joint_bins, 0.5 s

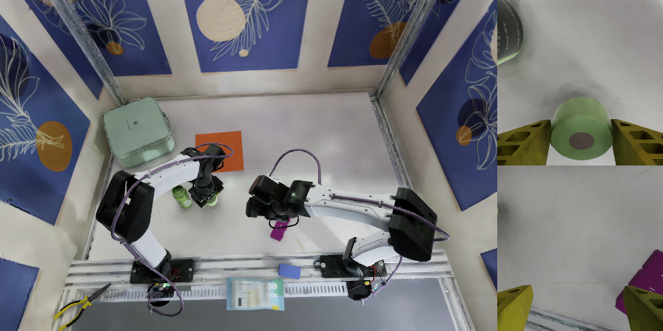R joints 62 81 53 -38 3 66, 159 -26 84, 22 33 -92, -3 -94 -35, 71. L joints -31 96 60 -54 0 -75, 239 158 32, -2 0 -100, 70 -72 -1, 45. Camera -161 -7 925, 51 2 -86, -2 -100 -4

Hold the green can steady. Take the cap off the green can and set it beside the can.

128 136 145 79 123 171 194 127 130 126 132 127 128 0
